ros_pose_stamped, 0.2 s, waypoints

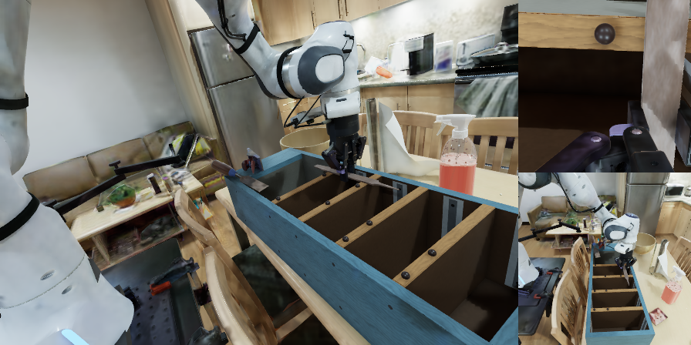R 620 -30 174, -1 1 -100, 100 -3 -1, 22. Camera 164 -440 483, 42 82 -39, 81 -53 -24
pose: {position: {x: 0.6197, y: -0.0305, z: 0.1739}, orientation: {x: -0.716, y: -0.698, z: 0.000, w: 0.006}}
gripper: {position: 0.0220}

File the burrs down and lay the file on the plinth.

pose: {position: {x: 0.6175, y: -0.0598, z: 0.1669}, orientation: {x: -0.716, y: -0.698, z: 0.000, w: 0.004}}
gripper: {position: 0.0000}
